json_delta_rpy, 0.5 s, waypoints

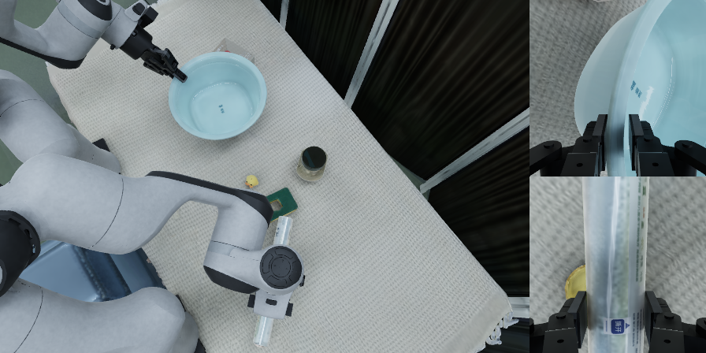R 299 -250 77, 0 0 -100, -75 66 0, 36. L 329 322 150, 44 -59 -68, 41 -54 73, 15. Camera 255 -270 1039, 15 25 -96, 87 -49 1

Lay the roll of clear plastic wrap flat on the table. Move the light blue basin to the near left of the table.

{"right": {"position": {"x": 71.5, "y": -116.3, "z": -1.4}, "rotation": {"roll": -0.1, "pitch": -0.2, "yaw": -13.1}, "grip": 0.00}, "left": {"position": {"x": -108.5, "y": 65.3, "z": -10.1}, "rotation": {"roll": -0.3, "pitch": -0.1, "yaw": -0.5}, "grip": 0.01}}
